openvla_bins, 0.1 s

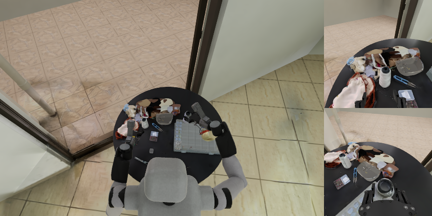R 178 49 1282, -52 -26 81, 77 -54 33, 44. L -177 150 1326, 13 -40 91, 99 12 -9, 70. Camera 1327, -1 -53 -85

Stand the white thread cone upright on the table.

130 120 136 127 130 131 139 128 128 128 128 128 128 255
